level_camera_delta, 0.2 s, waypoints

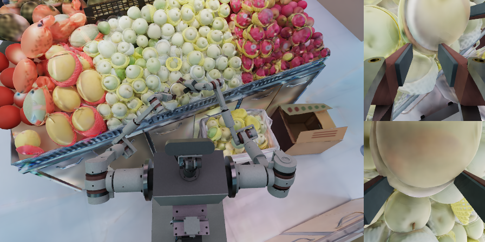R -24 1189 882, -51 68 53, -61 -72 33, 73. L -87 1185 803, 28 77 58, 94 -8 -34, 34. Camera 2222, -1 89 46, 100 2 0

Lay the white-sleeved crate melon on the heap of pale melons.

R494504499498501501499 L499504502500500499499
